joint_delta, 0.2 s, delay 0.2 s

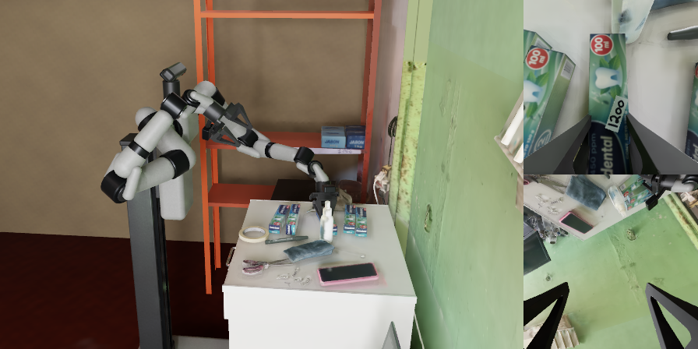R joints 43 72 127 -140 30 -39 -90, 278 -246 394, 78 1 -62, 28 88 37, 89. L joints -33 14 -37 -84 -10 39 -60, 547 -27 26, 11 -57 -81, -98 -20 1, 33. Camera 511 -1747 819, -11 93 -34, 99 12 0

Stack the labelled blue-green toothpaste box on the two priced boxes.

L458509511453525576484495
